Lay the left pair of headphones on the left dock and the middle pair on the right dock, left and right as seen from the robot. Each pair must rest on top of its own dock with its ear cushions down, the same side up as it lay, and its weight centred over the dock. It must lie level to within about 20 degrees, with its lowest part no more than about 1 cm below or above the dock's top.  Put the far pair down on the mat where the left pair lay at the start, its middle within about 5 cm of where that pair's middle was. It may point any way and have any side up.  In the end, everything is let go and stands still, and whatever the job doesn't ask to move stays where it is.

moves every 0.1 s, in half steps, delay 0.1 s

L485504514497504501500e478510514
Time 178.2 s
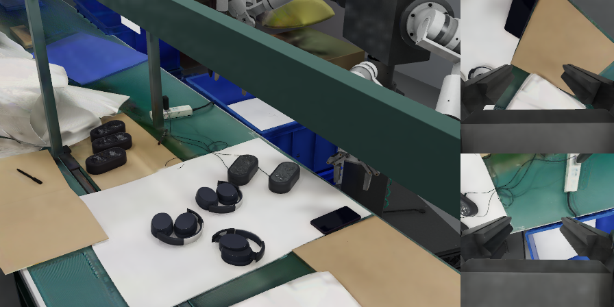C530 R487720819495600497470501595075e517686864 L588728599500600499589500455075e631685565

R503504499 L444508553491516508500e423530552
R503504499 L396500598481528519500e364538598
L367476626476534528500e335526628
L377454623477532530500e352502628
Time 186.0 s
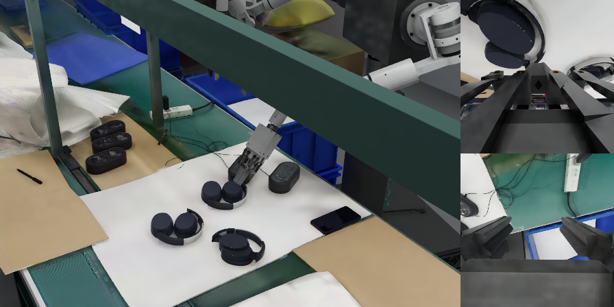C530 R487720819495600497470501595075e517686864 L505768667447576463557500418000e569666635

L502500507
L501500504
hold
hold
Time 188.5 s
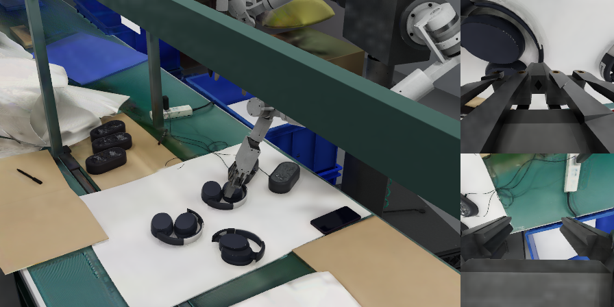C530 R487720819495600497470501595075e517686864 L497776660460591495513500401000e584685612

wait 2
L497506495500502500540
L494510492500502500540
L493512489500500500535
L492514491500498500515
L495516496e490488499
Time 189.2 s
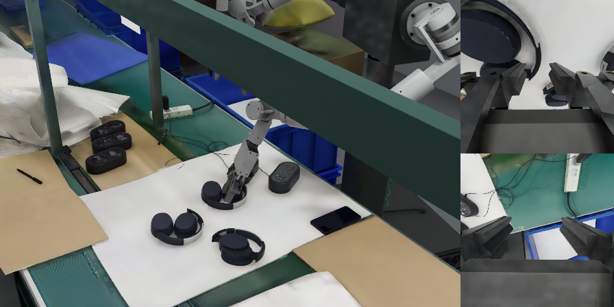C530 R487720819495600497470501595075e517686864 L495779657460591494513500401040e584684612

L498518499e490488499
L497516497
L496518499
L498518499
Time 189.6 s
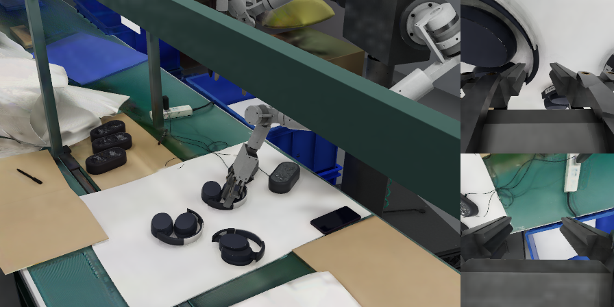C530 R487720819495600497470501595075e517686864 L494783656460591494514500401040e583684613

L498518499
L498518499
L498518499
L497520501
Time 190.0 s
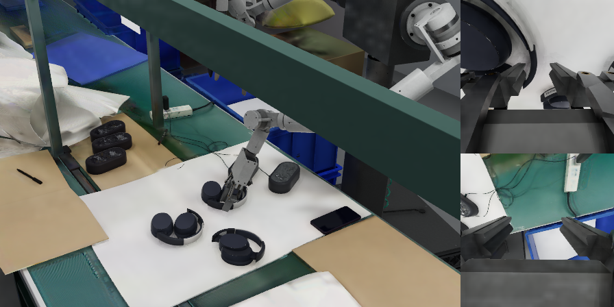C530 R487720819495600497470501595075e517686864 L494787656460591494514500401040e583684615

L499520502e494494506
L499510502500502500460e493492502
L500502500500502500460
L500500500500500500472
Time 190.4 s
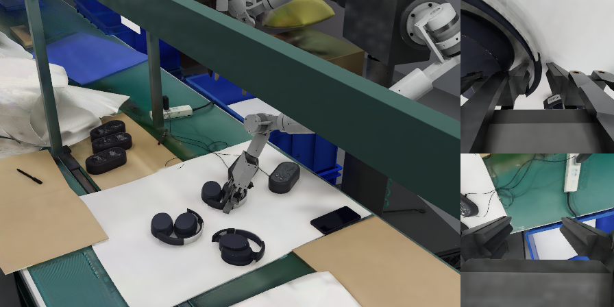C530 R487720819495600497470501595075e517686864 L495789658460592495512500401010e583684616

L499500497500498500491
L498500499500498500492
L500500500500500500492
L501492498
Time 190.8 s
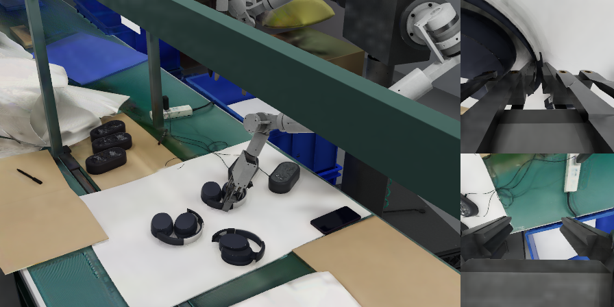C530 R487720819495600497470501595075e517686864 L494789658460592495512500401010e583684616

L499484497
L499472497
L499462497
L499456497
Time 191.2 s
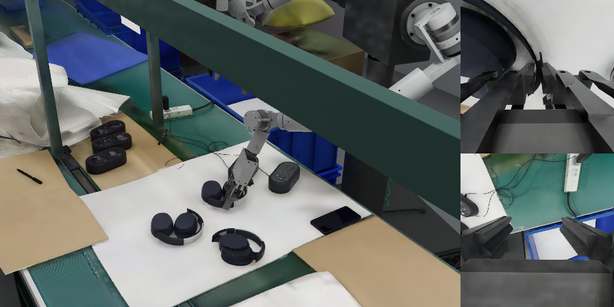C530 R487720819495600497470501595075e517686864 L495784657460592494512499401009e582682613

L499452497
L499452497
L499454496
L499472497
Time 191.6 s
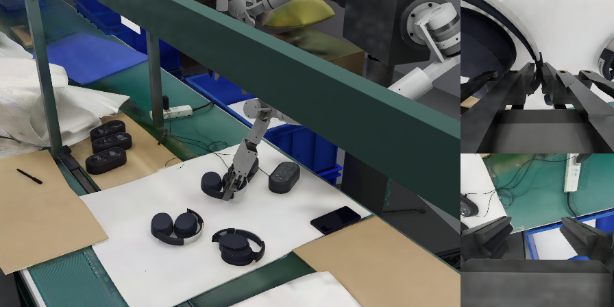C530 R487720819495600497470501595075e517686864 L495774657460592494512499401009e581680610

L498492499
hold
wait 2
L504500514500498500492e497500508
L516502547503494499492e488498530
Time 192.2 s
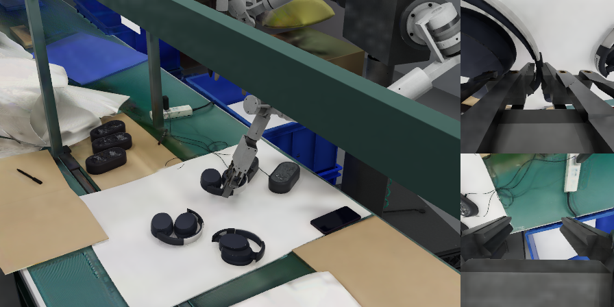C530 R487720819495600497470501595075e517686864 L495773656460592494514499401009e580678612

L531500584503490497492e478492554
L547496619502490494492e472486579
L553492632501488496492e470482595
L557488626500486500492e475478599
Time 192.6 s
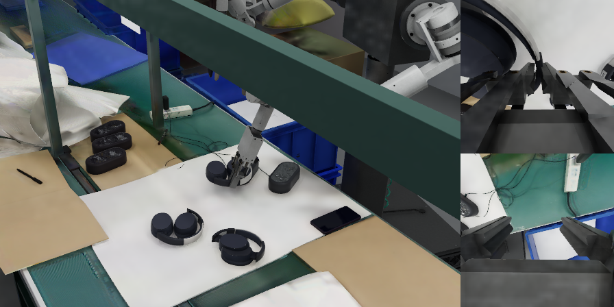C530 R487720819495600497470501595075e517686864 L504773679463593492523501403009e576676624

L557482614497486503492e480474599
L549480594496488505492e487476590
L537484567497492503492e494480568
L523488539497496503492e496486543
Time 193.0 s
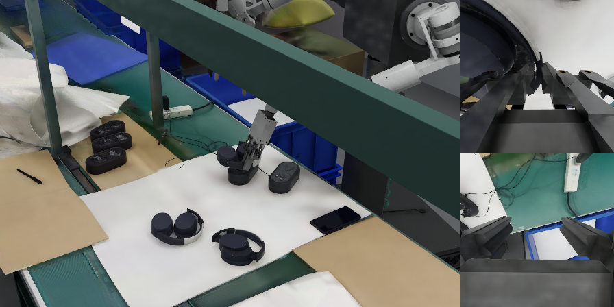C530 R487720819495600497470501595075e517686864 L515769700462592488532500405009e573672641

L509496516e499496516
hold
hold
hold
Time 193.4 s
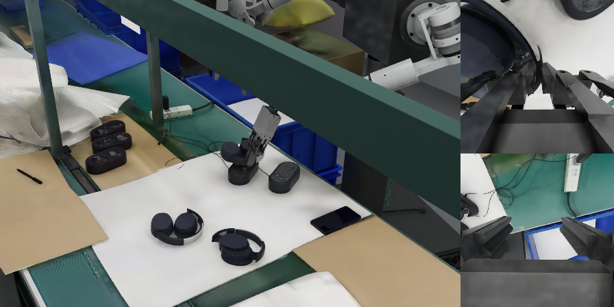C530 R487720819495600497470501595075e517686864 L516769702461591487533500405009e573671645

hold
L499506496
L498514493
L496518492
L496518492
L499518491
L499518491
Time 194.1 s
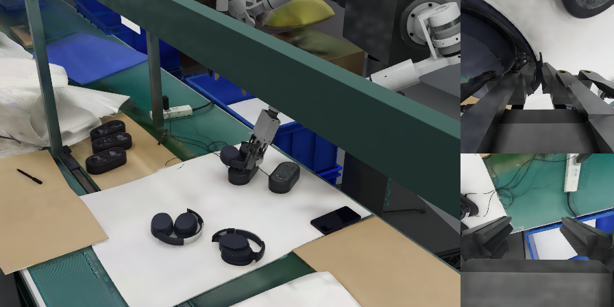C530 R487720819495600497470501595075e517686864 L515773700462591487533500405009e573672644

L497518491
L497518491
L497512495500500500518
L499504497500500500518e496492501
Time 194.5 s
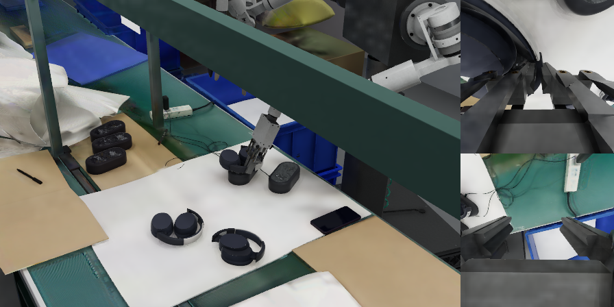C530 R487720819495600497470501595075e517686864 L515776699462591487533500405010e574673644

L501500498500500500516e496492501
L500498500500500500505
hold
hold
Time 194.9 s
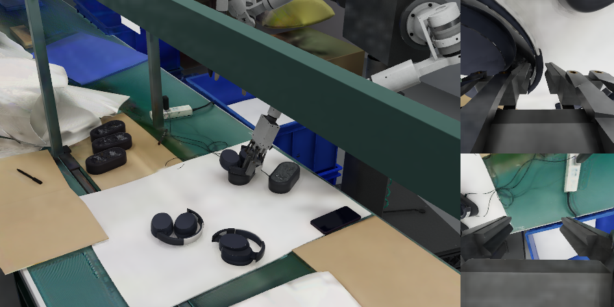C530 R487720819495600497470501595075e517686864 L514776698461591486533500406025e573672643

hold
L500492500
L500482500
L504462501
L506446502
L506438502
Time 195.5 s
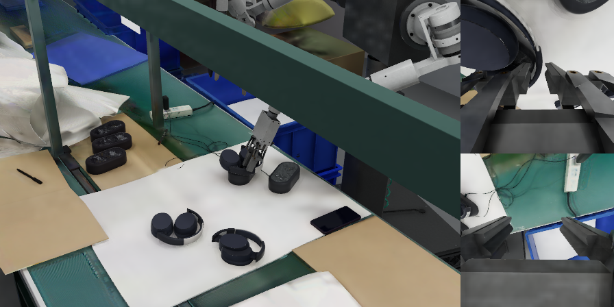C530 R487720819495600497470501595075e517686864 L515769698461591486533500405025e572670642

L506438502
L504466501
L500490500
hold
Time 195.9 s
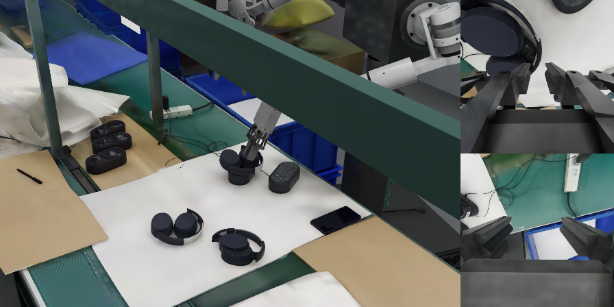C530 R487720819495600497470501595075e517686864 L516761699461591487533500406025e570666639

hold
L506508494504494495500e503506491
L524534472516478482500e509522461
L544560445531458470500e523542419
L556574420542436461500e540558385
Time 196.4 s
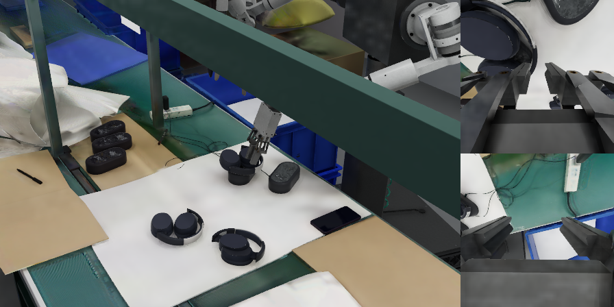C530 R487720819495600497470501595075e517686864 L521767693474596493548506412025e573671630

L556574401552420456500e563566361
L546560380556408458500e588564344
L527540357554400463500e607554344
L504522322552396471500e625538346
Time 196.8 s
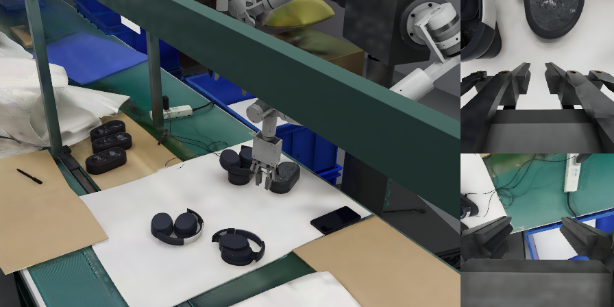C530 R487720819495600497470501595075e517686864 L530779669498597526594510466025e589682601

L488502296544398481500e632520356
L480486282535406489500e628502376
L482476296527422496500e608490405
L486472327517438499500e587486430
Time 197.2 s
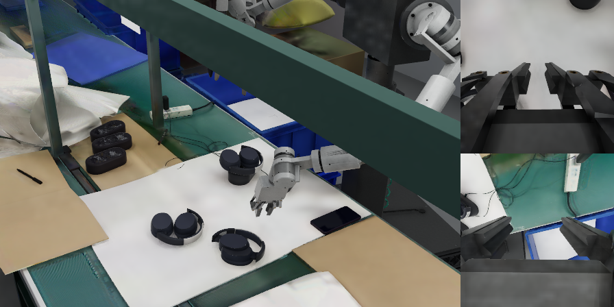C530 R487720819495600497470501595075e517686864 L525777626481587546593501536025e612685576

L496482393508464501500e551488460
L499492460504488501500e520494485
L501498492
hold
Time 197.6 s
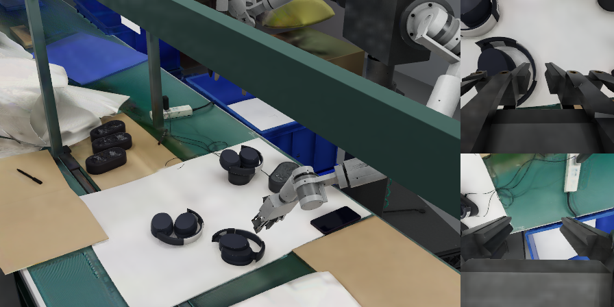C530 R487720819495600497470501595075e517686864 L524775611473585545586500550025e621683568

hold
hold
L496512501500502500517
L491522501500504500517
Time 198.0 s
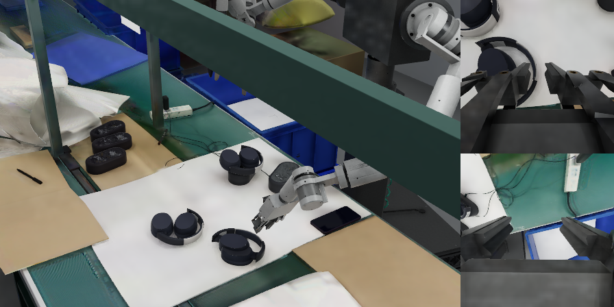C530 R487720819495600497470501595075e517686864 L524776611474585545587500550029e621684569

L492516504501502498512
L495512503
L497514503
L499518504
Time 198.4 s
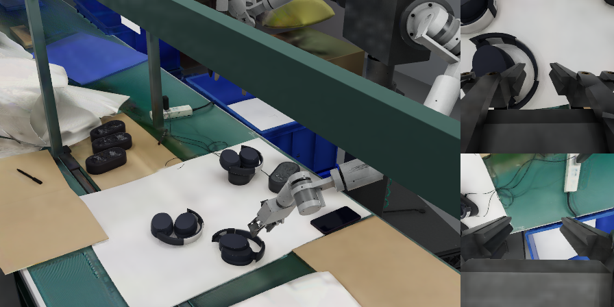C530 R487720819495600497470501595075e517686864 L523779611475585546587499549040e618685571

L499518504
L499518502
L499518502
L499516504
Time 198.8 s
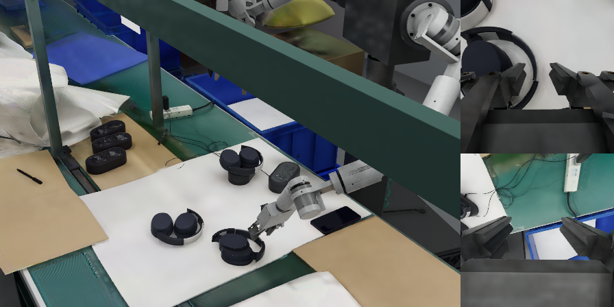C530 R487720819495600497470501595075e517686864 L523783612475585546587499549040e617686573

L499516504
L499518504
L497518503
L499510502500500500460
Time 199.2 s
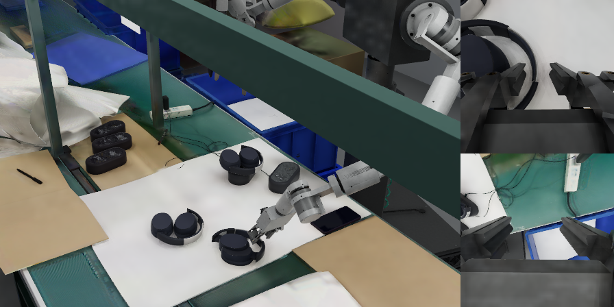C530 R487720819495600497470501595075e517686864 L523787613475585546587499549040e617688575

L500502500500500500460
L500500500500500500472
L500500500500498500490
L500500500500498500491
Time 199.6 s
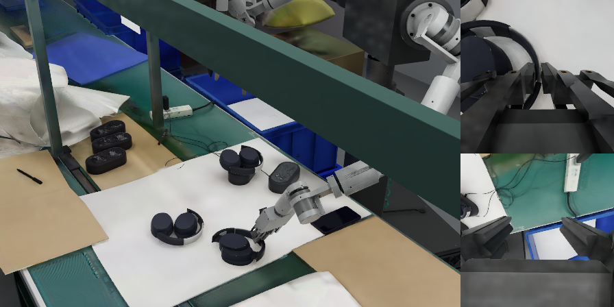C530 R487720819495600497470501595075e517686864 L522786613474585546587500549011e616688575

L500500500500500500491
L506488502
L512474502
L522458505
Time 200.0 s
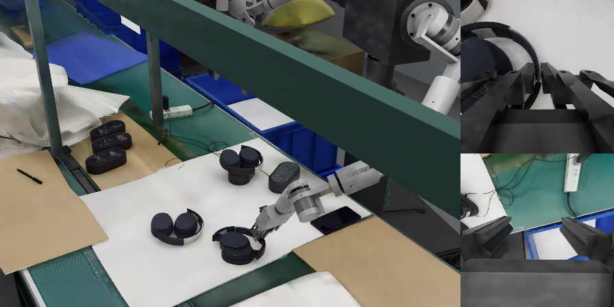C530 R487720819495600497470501595075e517686864 L523784615474584547588500548009e618687573

L527446501
L529440501
L529440501
L517468499
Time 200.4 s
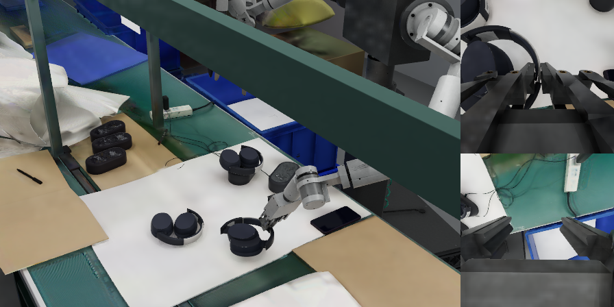C530 R487720819495600497470501595075e517686864 L530773615475585547587499549009e624684568

L503490499
hold
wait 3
L508504532501504498492e496506507
L534512614502518494492e482524528
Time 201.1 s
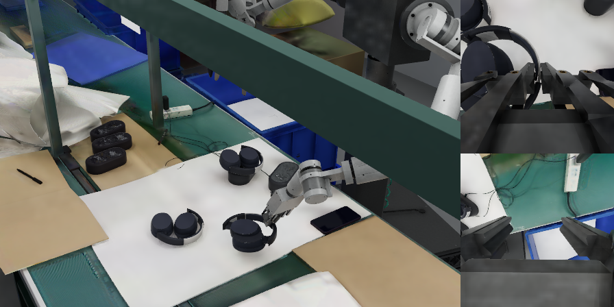C530 R487720819495600497470501595075e517686864 L531771616475585546587499549009e624684568

L568512706503534491492e467542554
L600500769503544492492e454554580
L618482780499548497492e452556594
L625460769499548504492e451552604
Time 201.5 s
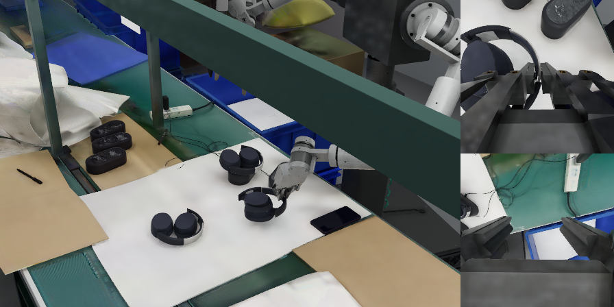C530 R487720819495600497470501595075e517686864 L551771668495586551597493522009e618692581

L614444728501540509492e458542600
L593446670503530511492e471530581
L557462601503518509492e483516551
L521486539501506504492e494506519
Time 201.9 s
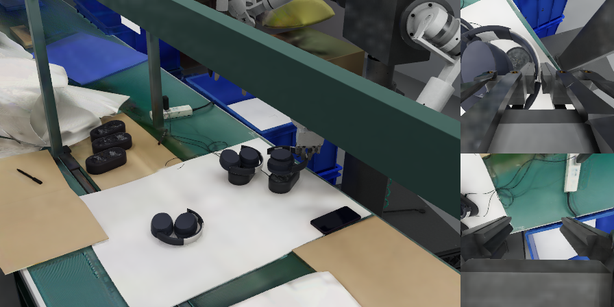C530 R487720819495600497470501595075e517686864 L571761706502584553600499498009e611699597

L503498505
hold
hold
hold
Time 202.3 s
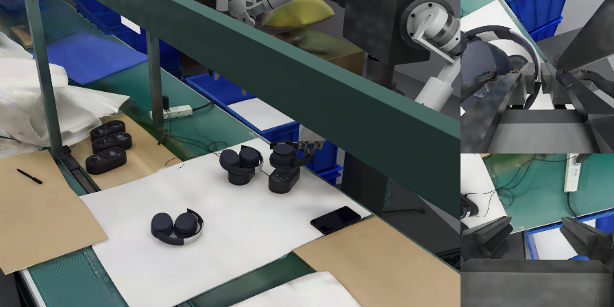C530 R487720819495600497470501595075e517686864 L571761706501585553600499499009e611700598

hold
L499510497
L497518497
L499522496
L499522496
L497522495
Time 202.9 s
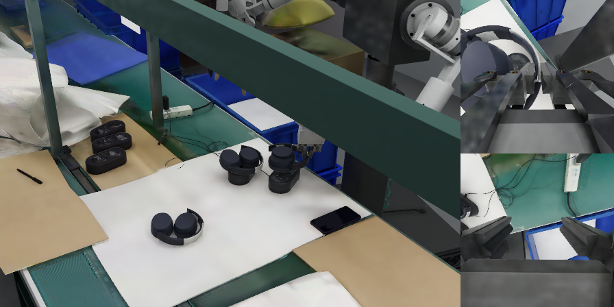C530 R487720819495600497470501595075e517686864 L570764705501585553600500499009e612701598

L497520495
L499520496
L499520496
L499522496
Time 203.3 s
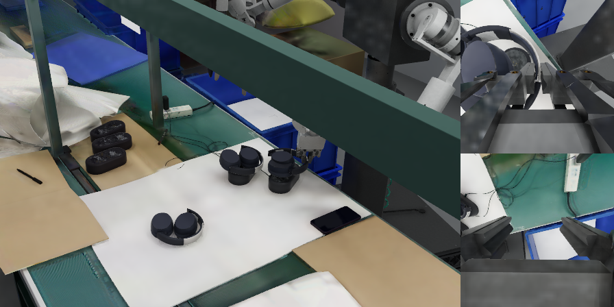C530 R487720819495600497470501595075e517686864 L569769704500585553600500499009e613701598

L497522495
L497522495
L499520496
L501512498501500498518
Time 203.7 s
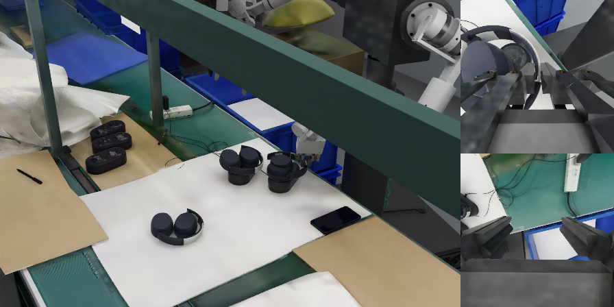C530 R487720819495600497470501595075e517686864 L568772704500584554600501498009e614702598

L501504498501500498518
L501502498500500500515
L500500500500500500505
hold
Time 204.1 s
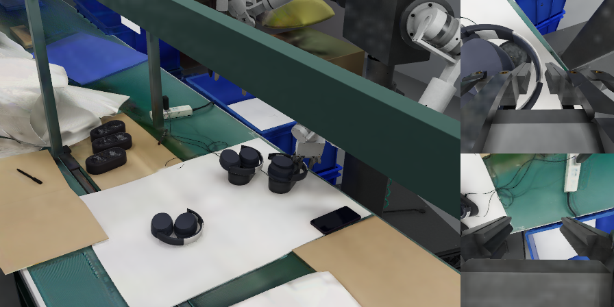C530 R487720819495600497470501595075e517686864 L569774703501585553600500498025e615702598

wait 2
L500492500
L501482498
L501464496
L499448491
